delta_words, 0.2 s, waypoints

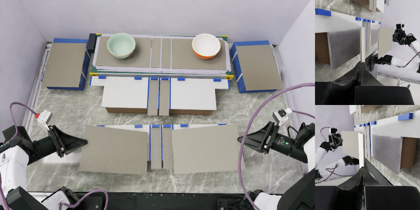R 293 752 211, -79 31 53, 35 93 -3, 2. L -255 756 204, 78 32 55, 36 -93 3, 2. Camera 914, 0 91 41, 100 0 0

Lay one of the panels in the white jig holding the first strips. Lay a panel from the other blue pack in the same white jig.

R right 12 down 31 away 6 tipaway 2 cw 1 tipright 1 close 2 L left 4 down 23 away 6 tipaway 2 close 2
